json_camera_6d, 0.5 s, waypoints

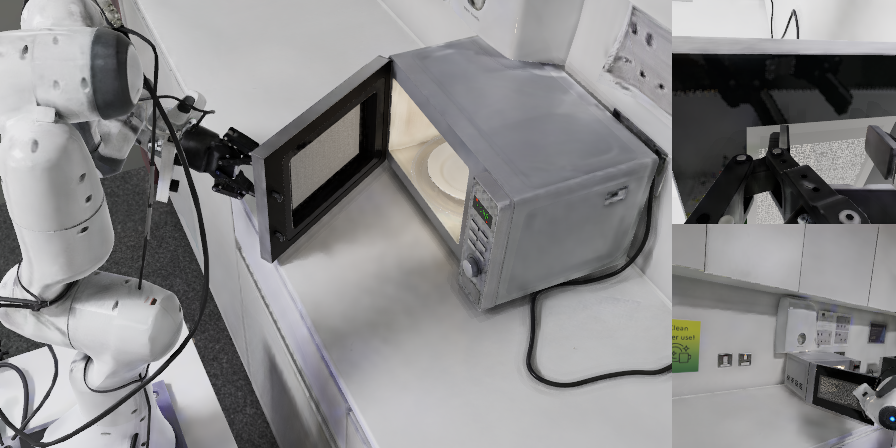R -113 -71 1437, 90 43 -7, -26 65 71, 60. Camera 1080, 0 -72 -69
{"arm": {"position": [-0.113, -0.071, 1.437], "rotation": [-0.349, 0.623, -0.700, -0.259, 0.654, 0.711], "gripper": 0.060}}

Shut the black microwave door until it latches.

{"arm": {"position": [-0.043, -0.040, 1.407], "rotation": [-0.236, 0.670, -0.704, -0.269, 0.651, 0.710], "gripper": 0.061}}
